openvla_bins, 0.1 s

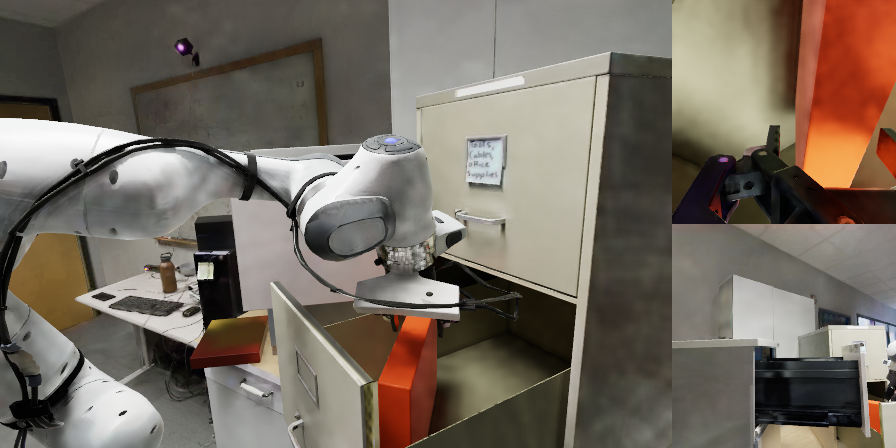R 141 181 620, 22 81 55, -93 0 37, 70. Camera 675, -6 -98 -21

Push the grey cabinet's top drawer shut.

119 114 137 139 121 124 114
